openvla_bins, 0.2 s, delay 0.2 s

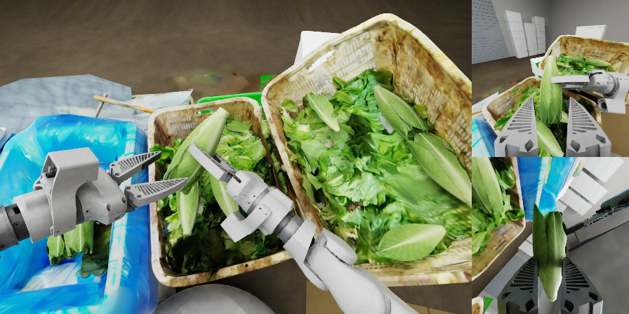R -79 -13 511, -71 -59 38, -39 -12 -91, 61. L -150 27 473, 61 -25 75, 71 58 -38, 86. Camera 1046, 1 -55 -84

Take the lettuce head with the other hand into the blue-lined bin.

128 128 128 128 128 128 124 128 128 128 128 128 128 184
